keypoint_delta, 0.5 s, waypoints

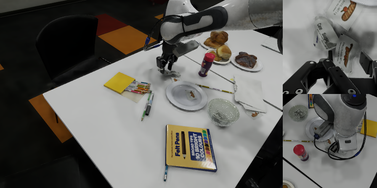R 173 569 758, 2 100 -2, -79 1 -62, 51. Camera 591, 6 70 71, 100 -8 0

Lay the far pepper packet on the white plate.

R497508503501500507492500503
